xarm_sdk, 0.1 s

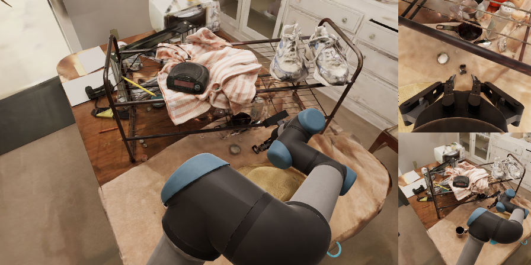R 795 98 71, 19 38 -91, 89 -45 0, 40. Camera 150 8 872, 54 33 -77, 52 -85 0
arm.set_servo_cartesian([795.1, 97.6, 70.6, 180.0, -25.0, 63.2])
arm.set_gripper_position(396)

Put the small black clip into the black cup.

arm.set_servo_cartesian([797.9, 107.3, 56.9, 180.0, -24.9, 62.9])
arm.set_gripper_position(394)
